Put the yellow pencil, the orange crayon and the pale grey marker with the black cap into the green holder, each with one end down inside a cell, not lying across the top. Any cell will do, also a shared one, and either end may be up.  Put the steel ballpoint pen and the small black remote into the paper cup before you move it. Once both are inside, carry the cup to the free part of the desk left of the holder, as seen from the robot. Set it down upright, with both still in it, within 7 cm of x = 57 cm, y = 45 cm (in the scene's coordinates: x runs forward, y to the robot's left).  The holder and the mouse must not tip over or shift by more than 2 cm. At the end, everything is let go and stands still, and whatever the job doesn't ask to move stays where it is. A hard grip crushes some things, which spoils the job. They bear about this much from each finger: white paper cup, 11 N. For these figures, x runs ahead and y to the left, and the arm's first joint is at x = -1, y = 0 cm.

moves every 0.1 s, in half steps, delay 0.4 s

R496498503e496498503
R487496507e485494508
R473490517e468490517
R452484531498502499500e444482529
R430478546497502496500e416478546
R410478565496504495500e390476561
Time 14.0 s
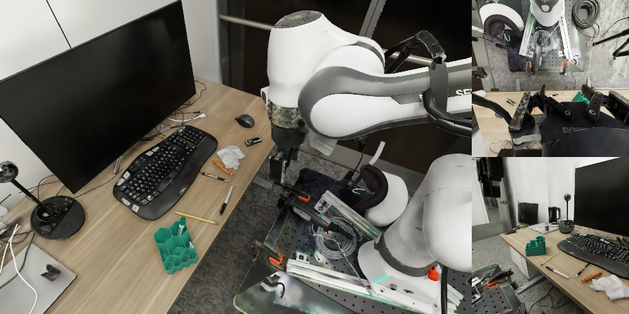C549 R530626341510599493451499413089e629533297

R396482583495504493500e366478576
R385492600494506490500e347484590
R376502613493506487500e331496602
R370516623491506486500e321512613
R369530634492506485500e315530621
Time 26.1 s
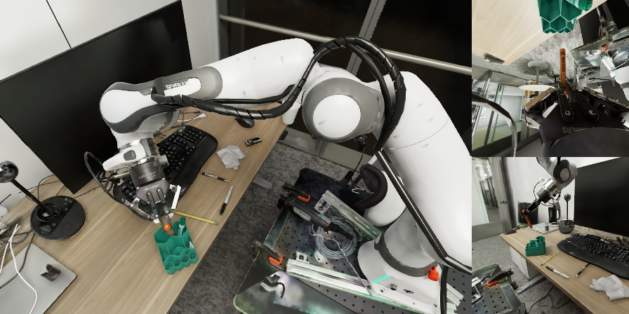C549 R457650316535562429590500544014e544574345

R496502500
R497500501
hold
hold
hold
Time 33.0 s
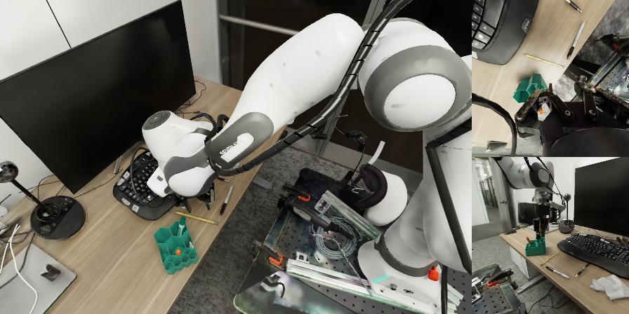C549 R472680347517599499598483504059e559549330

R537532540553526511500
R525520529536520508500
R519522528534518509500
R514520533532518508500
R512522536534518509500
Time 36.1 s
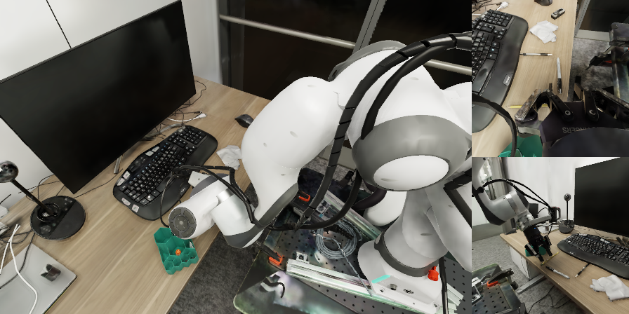C549 R487698361519579559595500469056e549555313

R494542511
R493534510
R494528508
R494526508495498504500
R494526506495498504500
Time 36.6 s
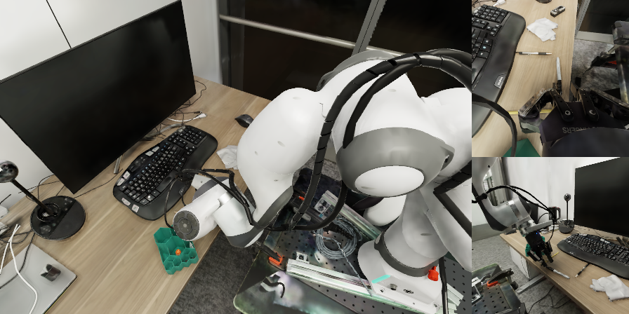C549 R488705364520577560595499469043e546559314

R494526506495498504500
R495520504
R494516503
R495510502
R495508502
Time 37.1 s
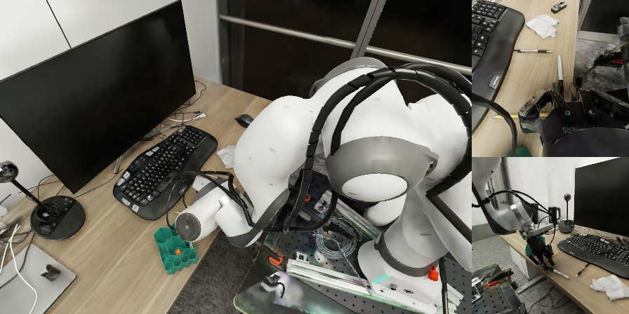C549 R488709365520577560595499469043e543562314

R496508500495498502460
R496508500495500502460
R497506501495500502461
R498506499497500501470
R499504497497498501480
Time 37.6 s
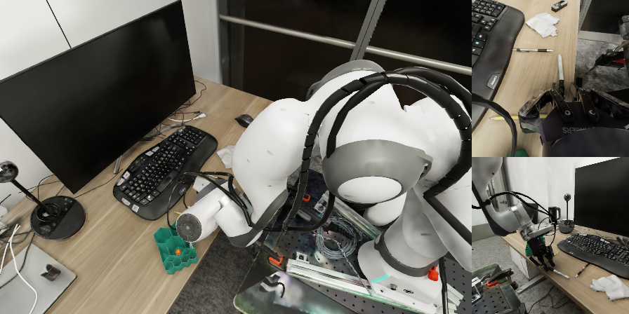C549 R488710366520577560595500470040e543563314

R498502495498498499488
R499502493498498499488
R499502493498500499488
R499502493
R501502494
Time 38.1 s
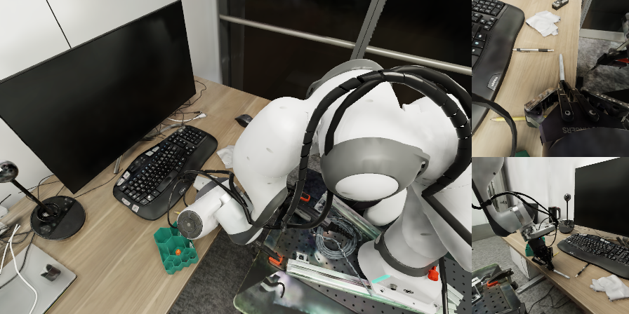C549 R488710367519578559595500470013e543562315

R501502494
R501502494
R501502494
R501502494
R501502494
R501502494
R501502494
R501502494
R501502494
R501502494
R501502494
R501502494
R501502494
R501502494
R501502494
R497458489497506505490
R492412485494512511490
R485388478491524520490
R487374473489534528490
R497378467488542530490
R505388462487546532490
R508400459487546532490
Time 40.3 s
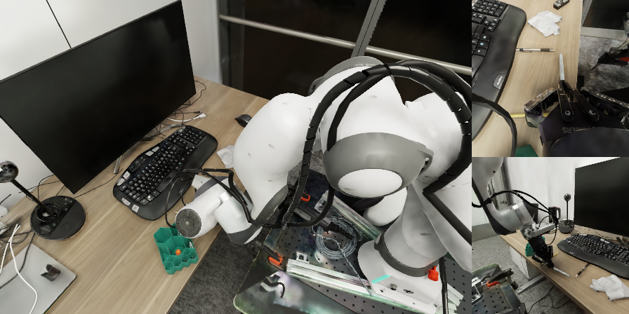C549 R484705365516580557594505467013e546559316

R508408456487548532490
R508414456486548534490
R503416456485548533490
R501422455484546534490
R499426456483546536490
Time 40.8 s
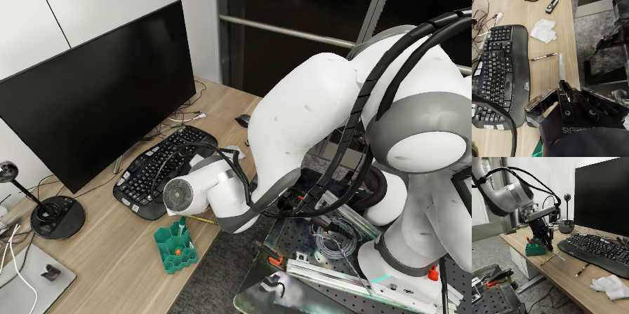C549 R477686361509587549581522446013e556549316

R497432455483546536490
R498436453483546536490
R494440452483546536490
R493444451483546536490
R493450449483546536490
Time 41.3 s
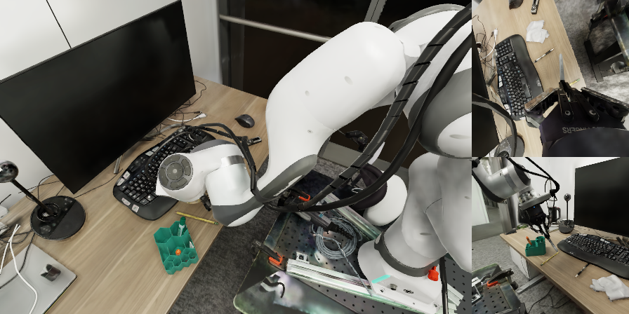C549 R472673356501591541558533426013e564542316

R492454448483546536490
R491460445484544534490
R491464445482544533490
R488470446484544534490
R487474448484544534490
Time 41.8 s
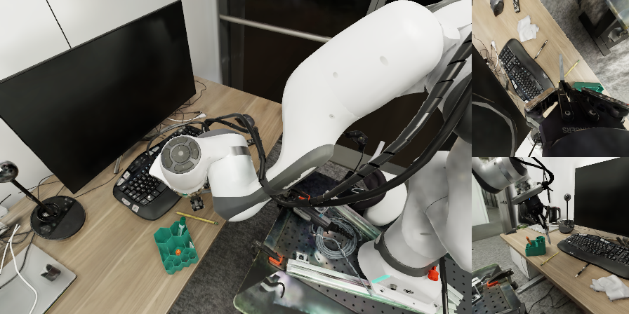C549 R465663350488593536529538412013e570539315

R486482449484544534490
R483486455486544535490
R482494457487544536490
R479500459488544535490
R477508458488544535490
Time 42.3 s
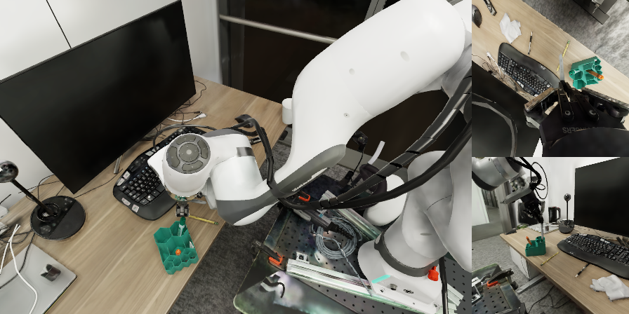C549 R458658342475592532497532405013e573537314

R473516458488544535490
R467520460488544535490
R462520461488544535490
R469514474491532525490
R467510478494528524490
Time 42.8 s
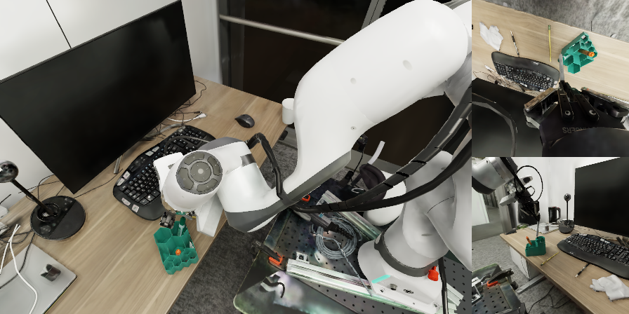C549 R453657334463587533466520408013e572538312

R467508482495528522490
R467506482495526522490
R474504486498520517490
R476504489499518515490
R479502493499516515490
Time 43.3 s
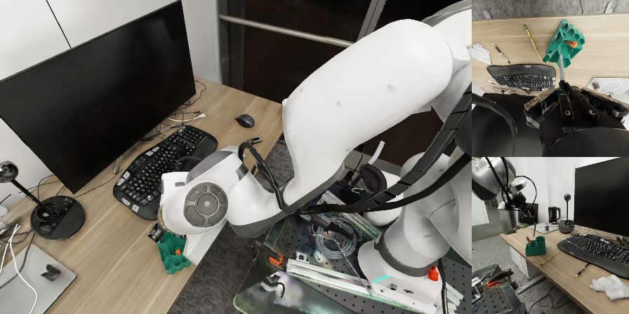C549 R448661327455582536446506416013e568540308

R480502494499516515490
R480500491500516513490
R481500490498516512490
R481500490500516513490
R484498496501512510490
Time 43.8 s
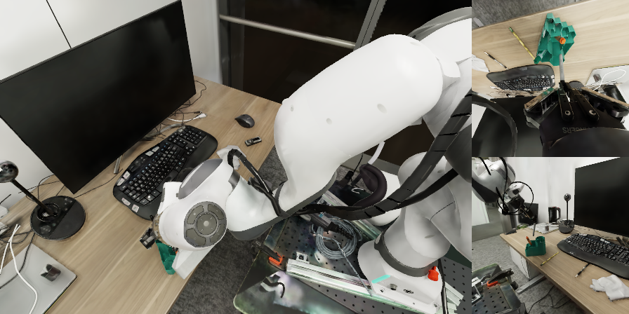C549 R444662324451579538437498423013e564542305

R490498501503508506490
R492494507504506505490
R495492509505506503490
R496492507505504503490
R497492505505504503490
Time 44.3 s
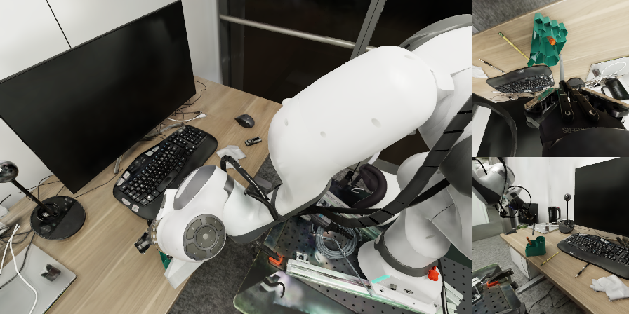C549 R442663322449577539432492427013e563543303

R498494504
R499496502
R499500502
hold
hold
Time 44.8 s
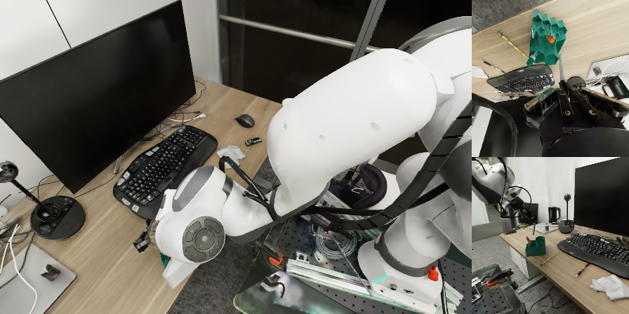C549 R441662322449576541431492428013e562544302

hold
hold
hold
hold
R502530496
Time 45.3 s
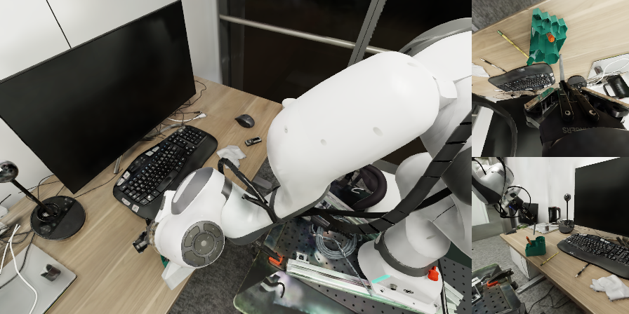C549 R441662323449575542431493428013e562544301

R503558495
R503574495
R500580491
R497572489
R494560490
R494548490
R493538492
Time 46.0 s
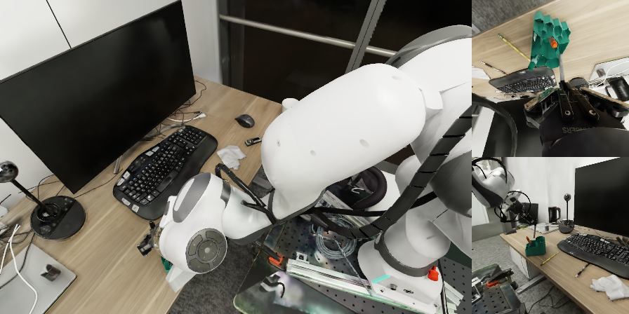C549 R443670323450575543430494429013e559547300

R495526493
R495522493
R498520492
R499522490
R499524490
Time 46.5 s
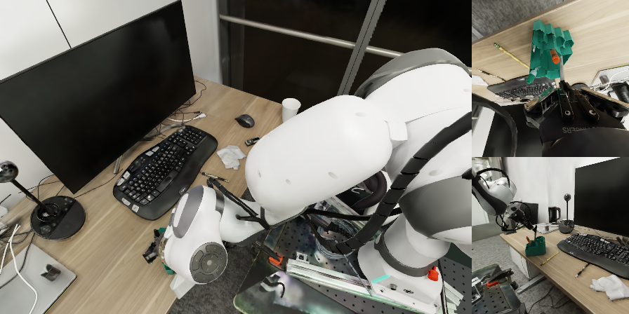C549 R442680322450575543430494429013e554552297

R499522490
R499516493
R499510493
R499506493496498500523
R499504493496498500523
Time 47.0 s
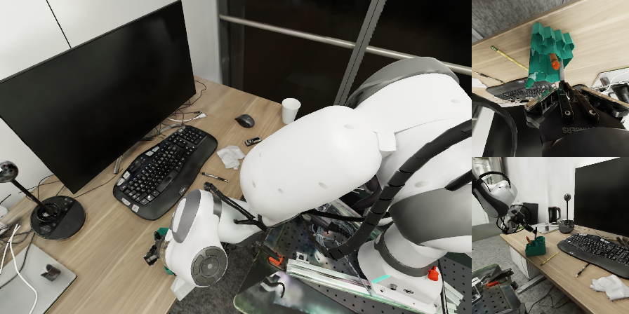C549 R442683322449574543430494429013e552554296

R499504493496498498522
R501504494496498498513
R502502496
hold
hold
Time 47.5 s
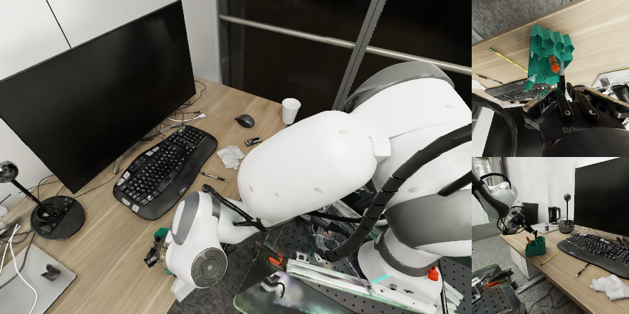C549 R442684322449575543430493429031e551555295

hold
hold
hold
hold
hold
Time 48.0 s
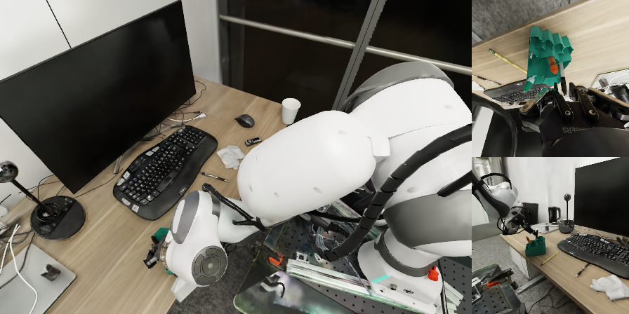C549 R442684321449575541431493428035e551555295

hold
hold
hold
hold
R516460495499500497500
R530420487497498494500
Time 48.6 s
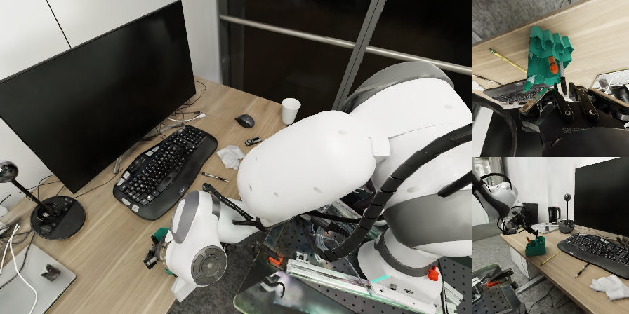C549 R442684321449576541431493428035e551555296

R533412511491492484523
R537420529486488475523
R536444538488488475521
R533470549486486472512
R528488533487488477500
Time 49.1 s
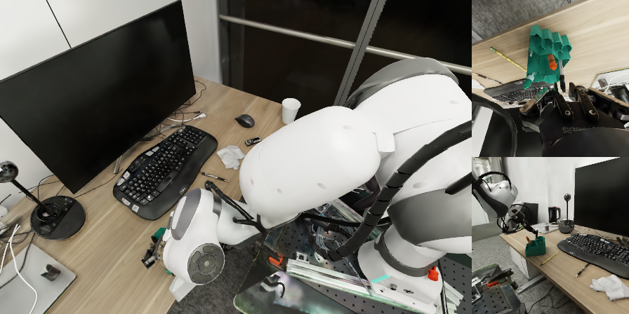C549 R442679320451577540432494427038e553552298

R523496537486484472500
R520502547484482466500
R519504558481480460500
R513506564480480457500
R505508562481478456500
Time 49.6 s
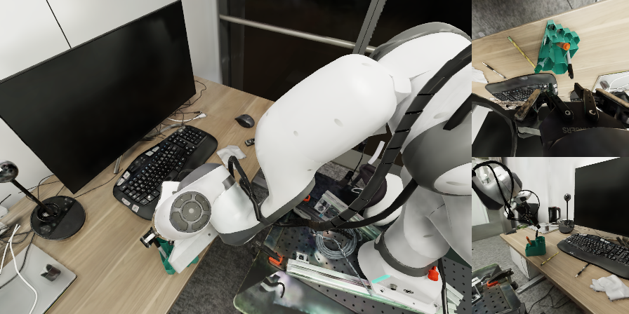C549 R444673330461587530436498423059e558547310

R500520555479478455500
R492534548479476455500
R488548543476478455500
R486556543476478455500
R484566539474480455500
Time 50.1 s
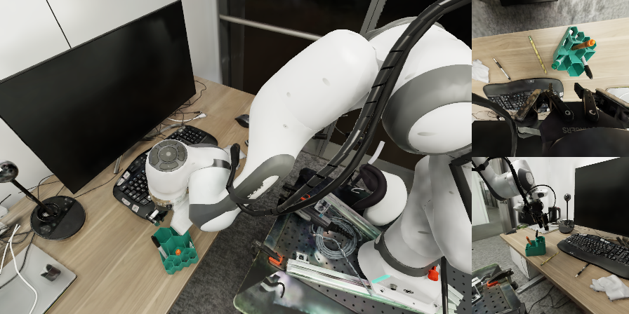C549 R448674343482597515446504416059e557549322

R482570538474480455500
R480570533477482458500
R479566530480484462500
R481556524481488467500
R481538515487494477500
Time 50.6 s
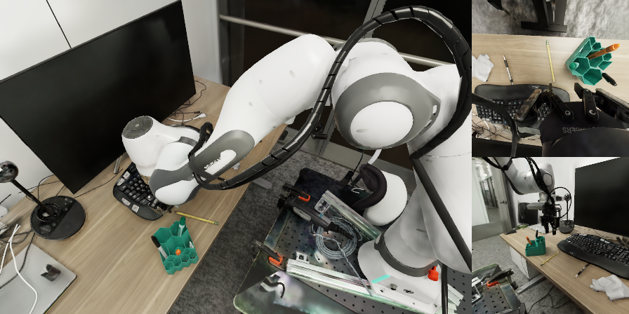C549 R449683353509600502460505408059e548561331

R482528513489496483500
R485520510491496484500
R490514510492498485500
R491514509494498486500
R493514510494498486500
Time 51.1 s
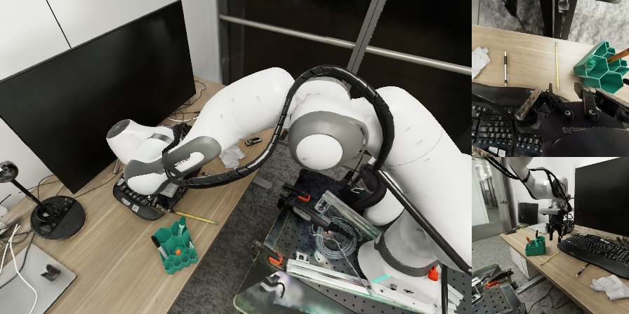C549 R448694357527596494470502405059e538580336

R494514508496498486500
R494516508496500486500
R493512505498500487500
R494508503500502491500
R495504502501502494500e491556491
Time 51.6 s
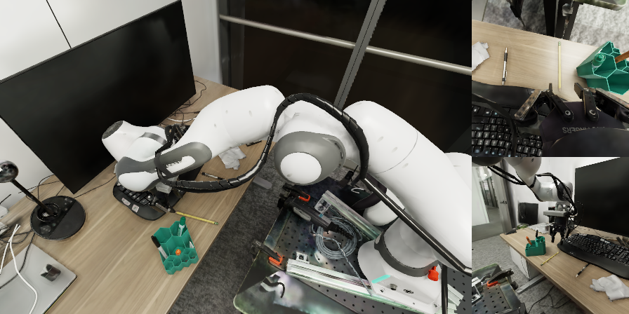C549 R448697360535593490474500403059e534593337

hold
R499494502504504497500
R502492501505504496500
R501492503504504497500
R501492503504504497500
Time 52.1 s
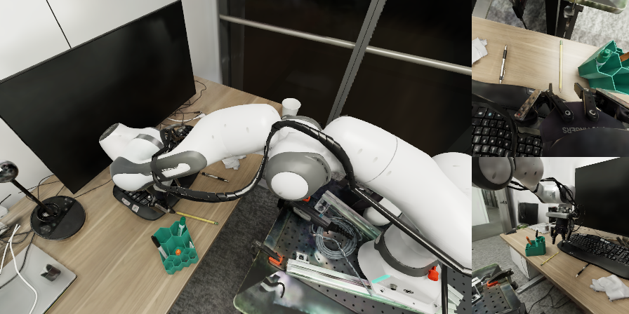C549 R447699360538592489476498403059e532604337

R500496504
hold
hold
hold
hold
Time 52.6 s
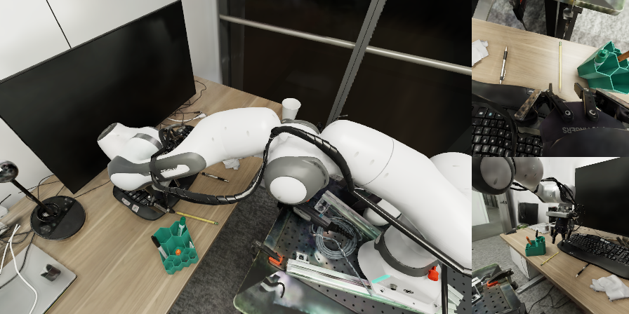C549 R447698360539591488475498403059e531606336

hold
hold
R511520497503500499480
R520536493502502501480
R524548490502504501482
R528542490500502500492
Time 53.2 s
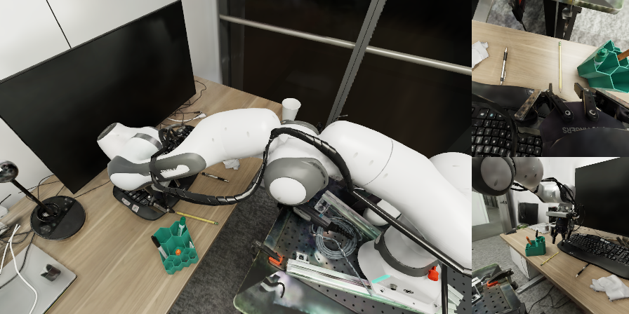C549 R447698360539591489474499404059e531606336

R527530496
R522518501
R519510503
R517508502
R514504503
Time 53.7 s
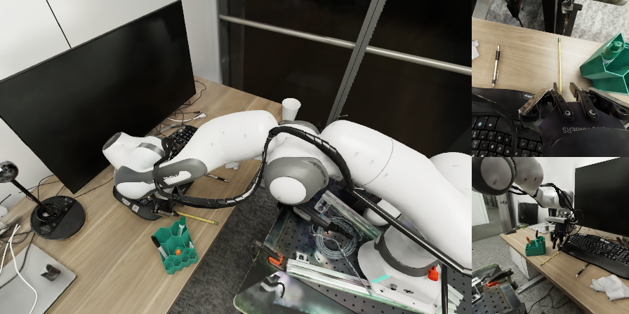C549 R449707358540591489473500404038e532606336

R512504502
R512506502
R512508502
R512508502
R512504504
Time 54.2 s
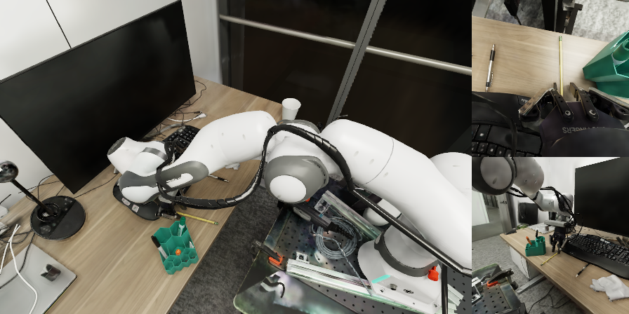C549 R450710358540591489473500404038e532606337

R509500505
R509498505
R509498505
R512498504500502500462
R514498499499500497462
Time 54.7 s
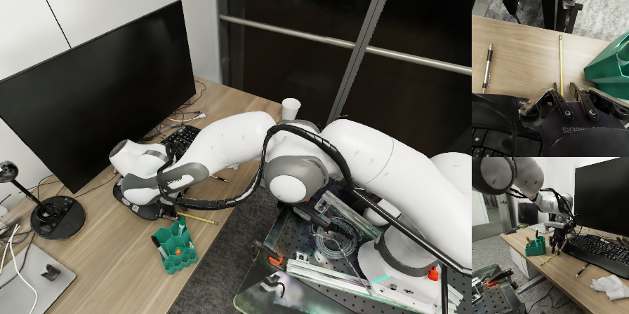C549 R451712358540591489473500404038e532605337

R514502494499500497465
R512504491499500497475
R506506492499500497484
R503504495498500499493
R499504497500500500495
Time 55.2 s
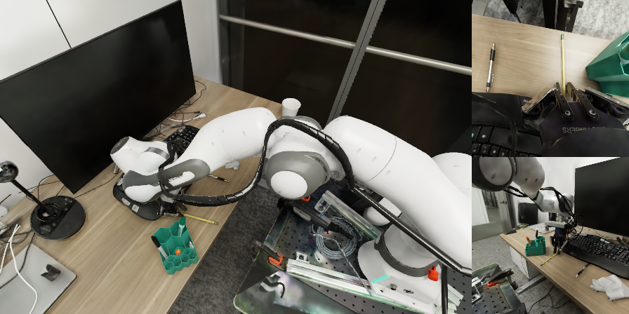C549 R451711359539592489472500404017e532603338

R499504497500500500495
R499504497500500500495
R499504497
R499504497
R499504497
R499504497
R499504497
R499504497
R499504497
R499504497
R499504497
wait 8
R504486497
R507470495
R511450492
R514430491502502501495
R506400492512512507495
R502376492524522511495
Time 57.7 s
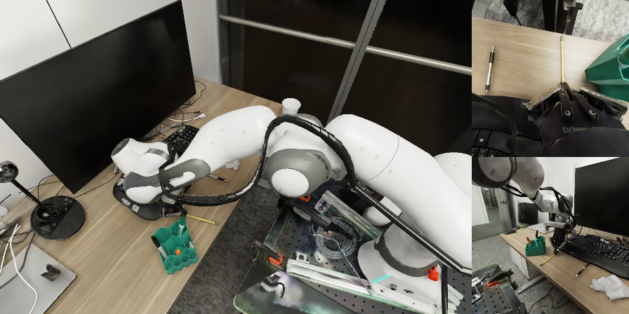C549 R452711358539591489472500404006e533600338

R501362489532528513495
R506358489538532514495
R508362493541532513495
R510370499543534514495
R509380500543534514495
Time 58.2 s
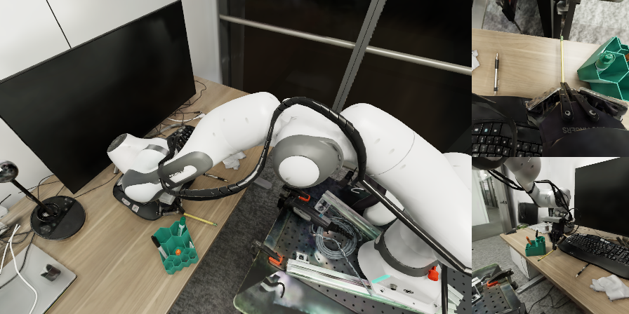C549 R450700355534594493464506407006e535588336

R506386501543534514495
R504394502542534516495
R499400502543534516495
R497406501543534516495
R494412499543536516495
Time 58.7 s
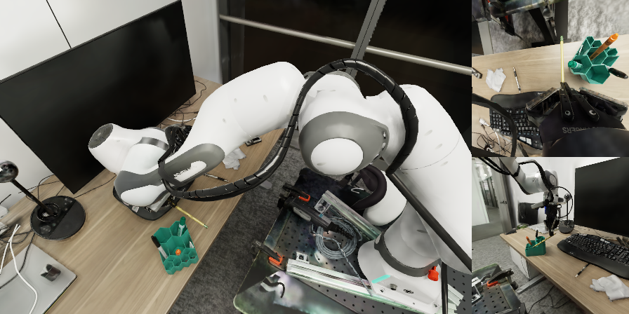C549 R448679351526596510444523420006e541569327

R492420498541536517495
R490424497541536517495
R491432500542536516495
R492436498543536514495
R490444497543536514495
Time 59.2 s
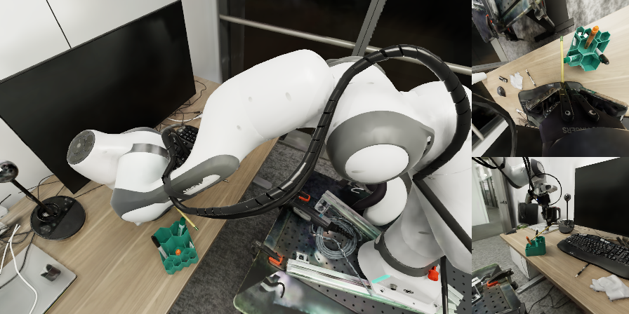C549 R446666348520593530426534442006e544561318

R484448496543536514495
R478454495543536514495
R471464496543536514495
R467474494543538514495
R463478494543538516495
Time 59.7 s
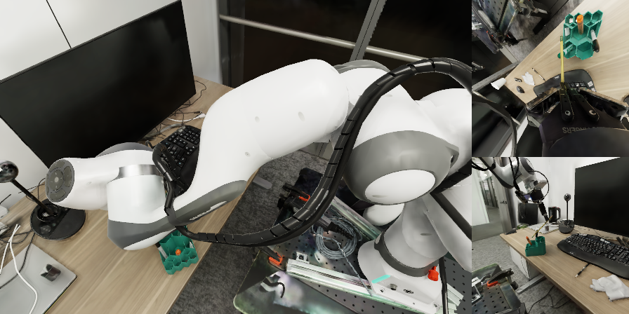C549 R445659345518586548412537468006e544561310

R467480498533528511495
R467480498531524510495
R470476500528524508495
R470474500528524508495
R471474496529524509495
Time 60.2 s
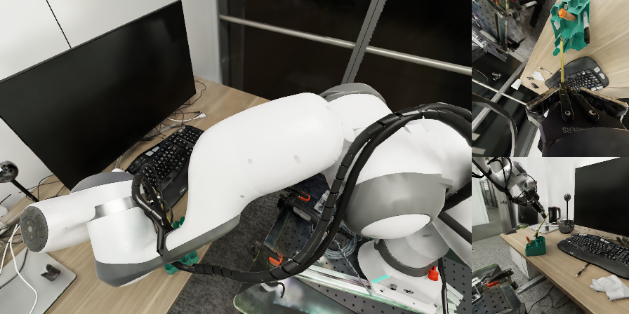C549 R442658341522575563405532496006e540567302

R470476493529524509495
R471478491529524509495
R474480493523518508495
R477480497515512506495
R482480499510506503495
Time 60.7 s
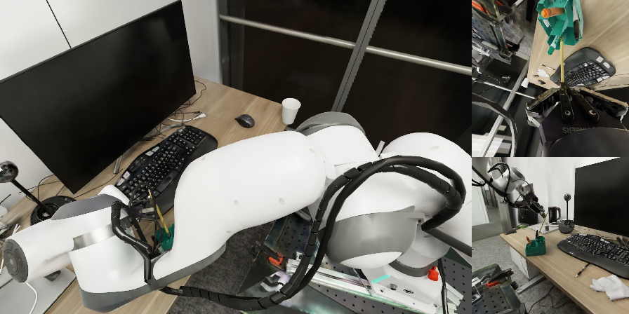C549 R440657340527566570404526513006e536577298

R487476502506504501495
R492472502
R495474502
R494476499
R490480497
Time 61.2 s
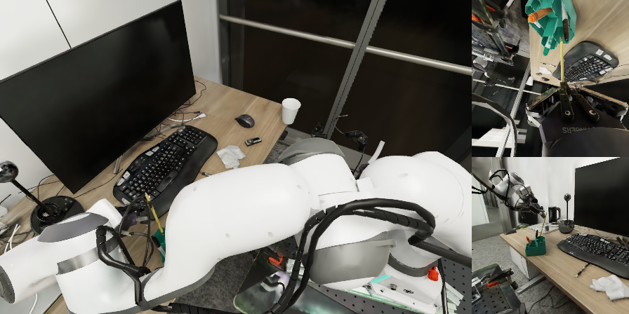C549 R437658339530561574404520521006e532586295

R490484497
R493490496
R496496498
hold
hold
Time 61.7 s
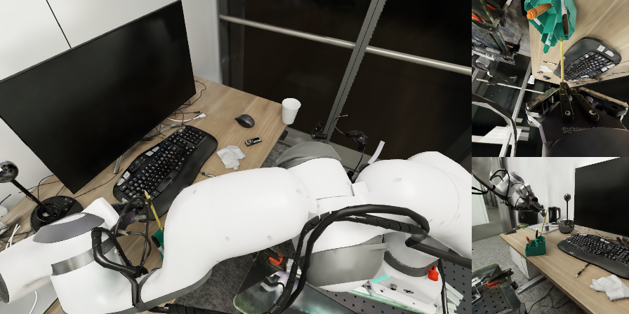C549 R437655339531559574405520524006e532588295

hold
hold
hold
hold
R503530499
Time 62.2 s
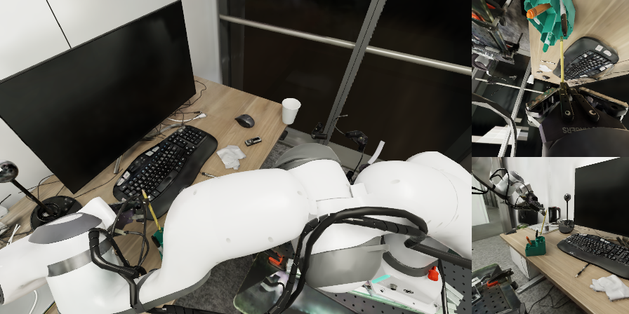C549 R437655339531559574405520523006e531589295

R505560496498502499495
R505560496
R502566492
R499566488
R497564485497502505495
R498566483496504507495
R499566481496504507495
R497566480494504508495
R497564480494504508495
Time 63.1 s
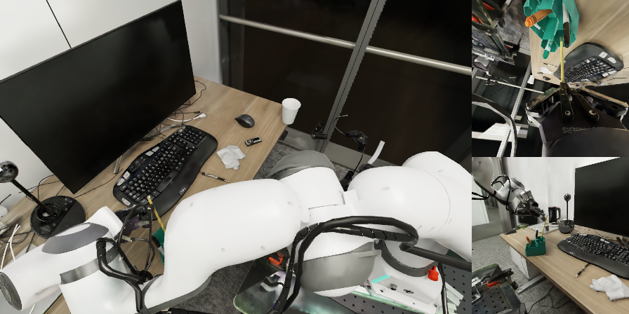C549 R438665339532557575406523523006e530593295

R497560480494504508495
R496546482492504507495
R495532484492504507495
R493522483492504507525
R494516486492504507525
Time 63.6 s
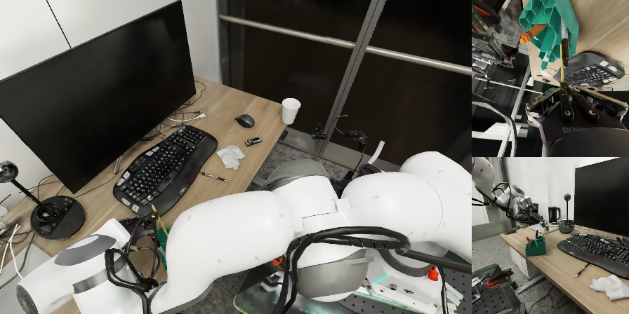C549 R439674338532556576405523523006e530597294

R494514486492504507523
R496516486492504507514
R497514489493504505505
R499510493495504504500
R499506497
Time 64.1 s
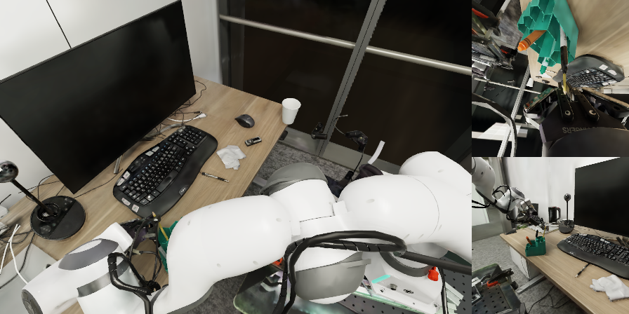C549 R439676337532556576405522523025e529599294

R499504502
R498502504
hold
hold
hold
